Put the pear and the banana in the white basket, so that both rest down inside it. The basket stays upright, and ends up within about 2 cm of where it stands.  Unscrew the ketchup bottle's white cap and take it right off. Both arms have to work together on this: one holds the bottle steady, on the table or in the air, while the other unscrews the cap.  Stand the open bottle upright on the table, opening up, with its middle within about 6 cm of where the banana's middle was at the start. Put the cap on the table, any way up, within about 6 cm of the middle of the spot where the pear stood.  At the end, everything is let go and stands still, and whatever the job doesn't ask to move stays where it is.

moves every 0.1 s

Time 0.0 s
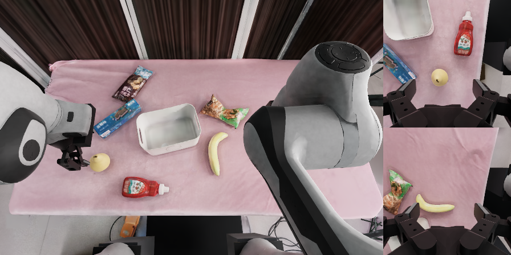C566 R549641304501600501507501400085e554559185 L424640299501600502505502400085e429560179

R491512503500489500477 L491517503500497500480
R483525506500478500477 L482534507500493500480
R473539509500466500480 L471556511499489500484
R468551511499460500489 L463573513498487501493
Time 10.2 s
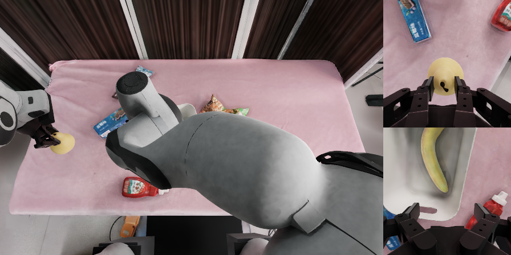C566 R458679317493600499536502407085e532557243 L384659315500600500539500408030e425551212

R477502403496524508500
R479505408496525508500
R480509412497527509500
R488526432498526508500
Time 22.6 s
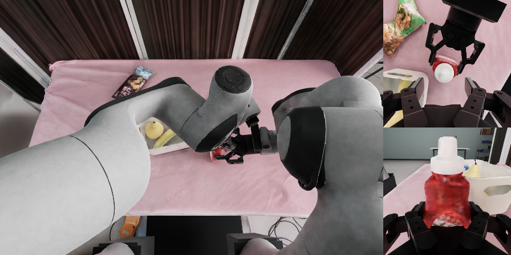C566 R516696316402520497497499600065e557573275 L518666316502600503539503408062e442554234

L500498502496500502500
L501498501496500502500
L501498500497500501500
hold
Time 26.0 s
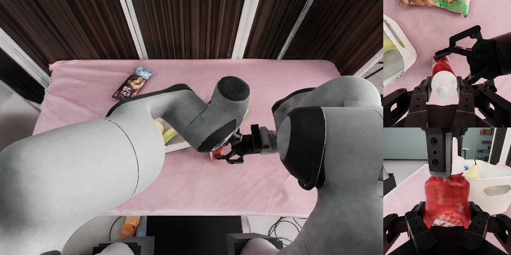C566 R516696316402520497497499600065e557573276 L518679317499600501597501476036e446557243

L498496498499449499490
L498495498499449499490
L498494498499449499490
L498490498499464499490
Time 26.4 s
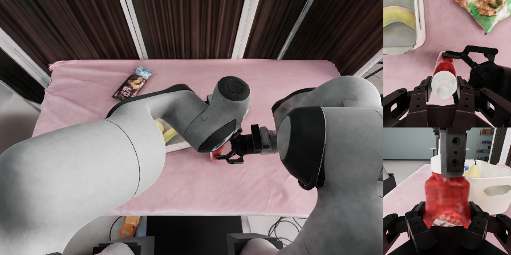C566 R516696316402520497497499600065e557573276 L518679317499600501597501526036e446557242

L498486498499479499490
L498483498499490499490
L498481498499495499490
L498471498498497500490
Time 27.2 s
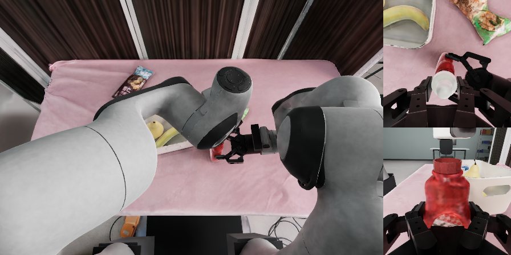C566 R516696317402520497497499600065e557573276 L517670318500600503592499539036e444555238

L500491494496500500490
L501493493496500500490
L501493494496500500490
L501493495497501500490
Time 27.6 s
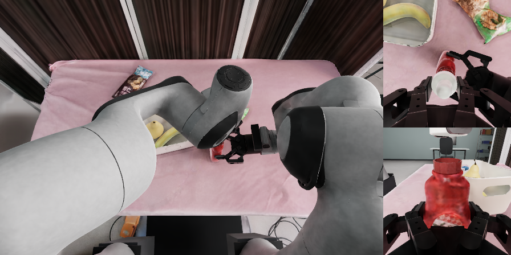C566 R516696317402520497497499600065e557573276 L517669317500600501592500540036e444555237

L501493497
L500495499
L500498499
hold
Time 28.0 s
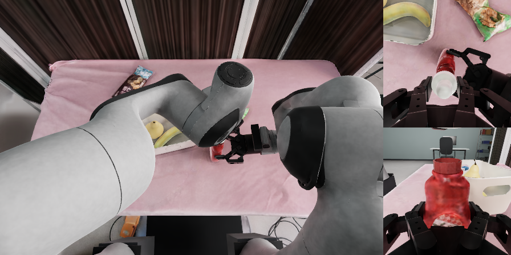C566 R516696317402520497497499600065e557573276 L518667316500600500592500539036e444555237

hold
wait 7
R500501499 L479503498
L458504496
L435505494
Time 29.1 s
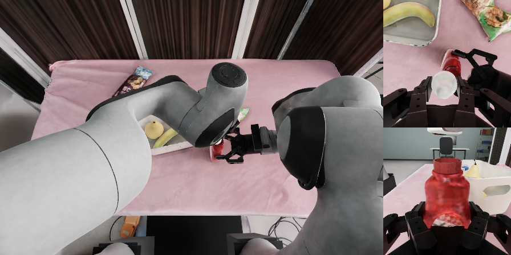C566 R516696317402520497497499600065e557573276 L512669316499600498592502538036e442554235

L419503493
R500500499499500499520 L411501491503500499490
R500500499499500499520 L409501490504500499490
R500500499499500499520 L410501488505500499490
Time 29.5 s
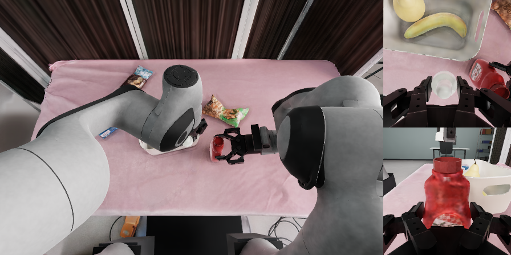C566 R516696317402521497497499600076e557573276 L487671314498600496592503538036e436552226

R499498499499500499513 L412502488505500498490
R506493499 L413503488505500498490
R513489500 L414503488504500498490
R521485500 L414504489504500499490
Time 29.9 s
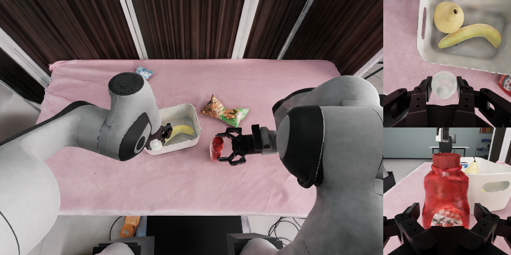C566 R518697317402522498498499600084e557573276 L461672311500600496592502539036e429551215

R528482499 L414504490505500499490
R538473497 L414507491505500500490
R544465496 L413510491505501501490
R547459496499498503500 L416520492504501502490
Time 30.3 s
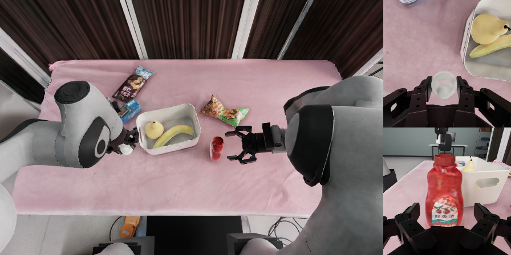C566 R528695318403523499498498600084e561573275 L435674308502600497592500540036e426551209

R546457496498499503500 L418528493504501502490
R531465496498498502500 L425542494504501502490
R516474494497498502500 L430553495503501503490
R504481493497497502500 L440566497502501503490
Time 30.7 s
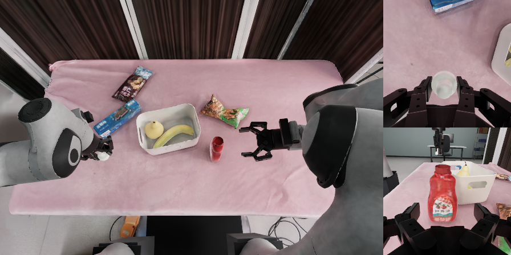C566 R539688319403523500499497600084e565571272 L413684306503600500592498540036e424551213

R498485491497497502500 L447574499501502503490
R497486491497497502500 L462576501500502503490
R497486491497497502500e494495495 L475576503500502503490
R498488493498498501500e494495495 L486562505
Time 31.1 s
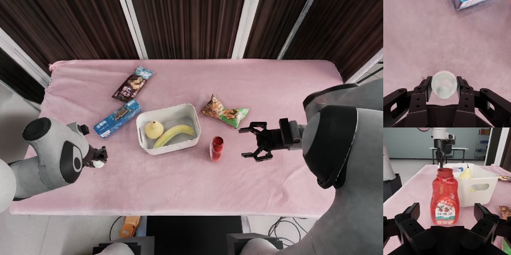C566 R538687318402521498497499600084e564570271 L403703304502600500592498539036e422553233

R499491496 L491549507
R500494497 L496530510
R500497498 L498517512
R500499497 L498508512
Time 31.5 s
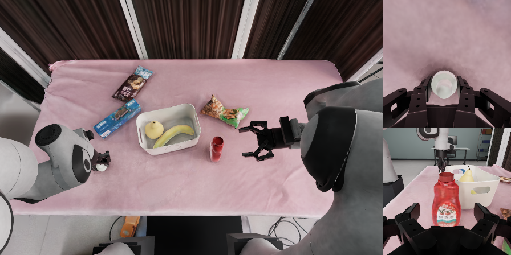C566 R538685317402521496496500600084e563569270 L401712303501600498592500539036e422556245

R500501498 L498504510
R500501498 L498503509
L499504508
L499504506501500501524
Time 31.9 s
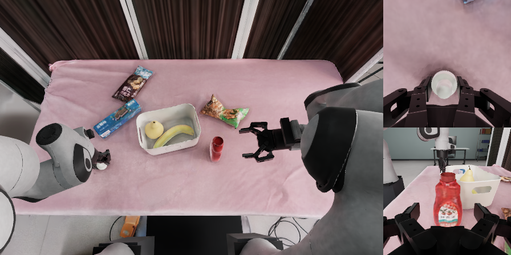C566 R538685317402521497497500600084e563569270 L401712305500600500592500538036e422556246

L498504504500500500524
L498487502500500500524
L498470501500499500517
Re496502504 L499451499500500500508
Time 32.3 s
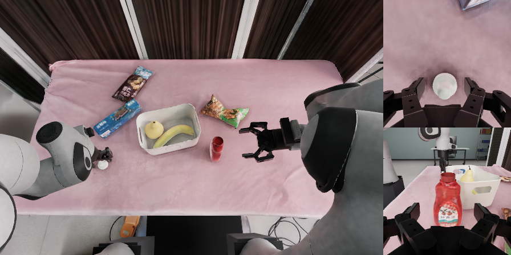C566 R538685317402521497497500600084e563569270 L400711307499600500593501538060e422556244

Re495502504 L501436496
L503429494
R499502502 L504428491
R499502502 L503447488
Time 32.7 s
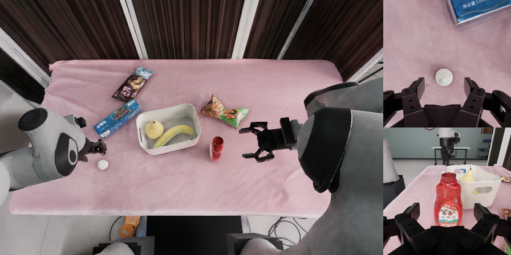C566 R538684316403522496496500600084e562569270 L401694309500600501593500537060e422552229

R500502503 L502467486
R500502502 L501484485
R500503502 L502494484497498500500
R500503501 L502498484497498500500
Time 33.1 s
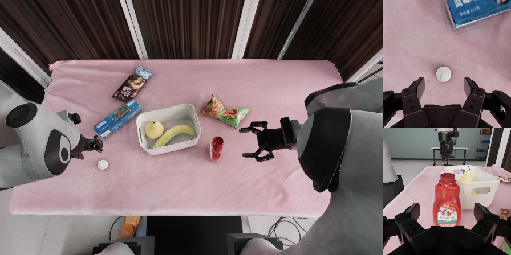C566 R538684317402521497497499600084e562569270 L401689309500600502593499537060e422551221

R500503500 L502498485497498500500
L501496488
L501495492
L502495496
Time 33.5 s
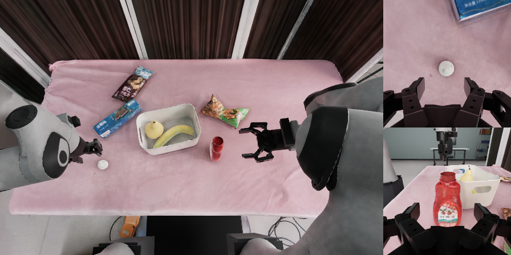C566 R538685317402521497497500600084e562569271 L400689306500600500592500539060e422551219

L502497499
L502499501
L502501501
L501502502
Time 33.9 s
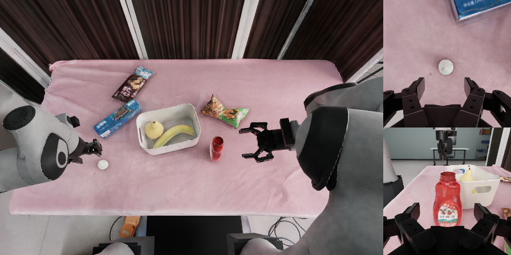C566 R538685317402521497497500600084e562569271 L401688305500600500592500539060e422551217

L500502501
L499502501
L499502501
L499502501
L499502501
L499502501
L499502501
L499502502
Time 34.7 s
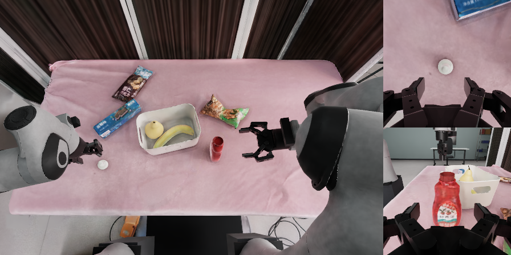C566 R538685317402521497497499600084e562569271 L401688305500600500592500539060e422551217

L499501502
L499500503
L499499503
L499499503
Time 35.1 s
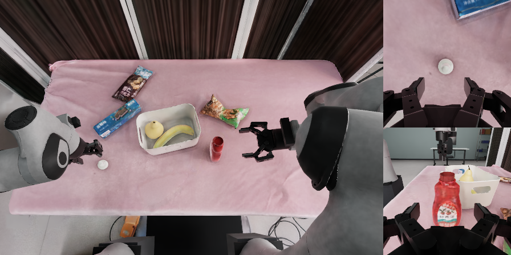C566 R538685317402521497497499600084e562569271 L401688305500600500592500539060e422551218

L499499503
L499500502
hold
hold
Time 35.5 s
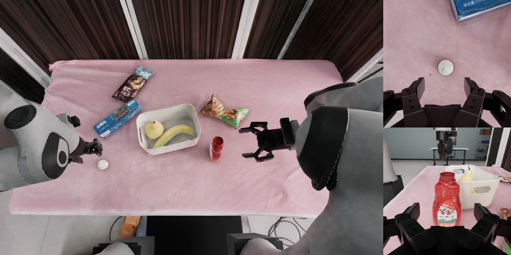C566 R538685317402521497497499600084e562569271 L401688306500600500592500539060e422551218

hold
hold
hold
hold
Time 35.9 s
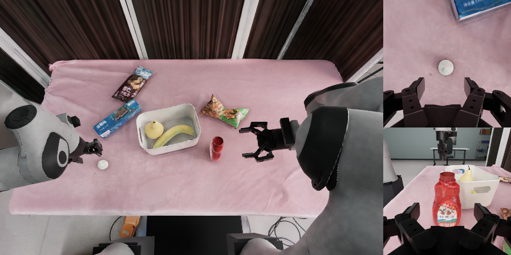C566 R538685317402521497497499600084e562569271 L401688305500600500592500539060e422551218

hold
hold
hold
hold
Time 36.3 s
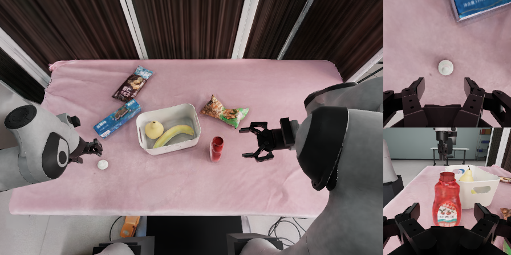C566 R538685317402521497497499600084e562569271 L401688306500600500592500539060e422551218

hold
hold
hold
hold
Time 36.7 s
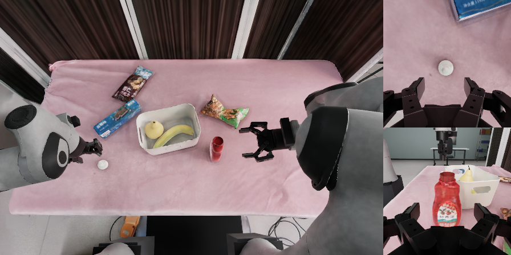C566 R538685317402521497497499600084e562569271 L401688306500600500592500539060e422551218

done
